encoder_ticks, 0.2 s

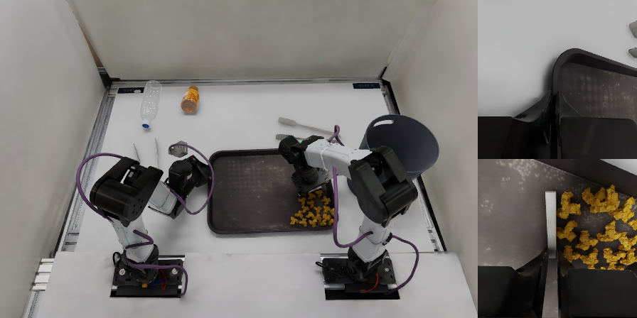R joints 32 103 61 -55 18 102, 250 -174 20, 7 -32 -94, -94 -34 4, 8. L joints -23 103 20 59 -3 -45, 344 142 21, 86 -30 -41, 2 -79 62, 7. Camera -179 21 945, 52 2 -86, 0 -100 -2
2412,3219,2744,1425,2253,3211,8,1787,3220,2272,2717,2011,1541,7

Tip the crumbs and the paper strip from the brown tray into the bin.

2411,3198,2722,1438,2258,3237,0,1790,3231,2272,2719,2017,1547,0
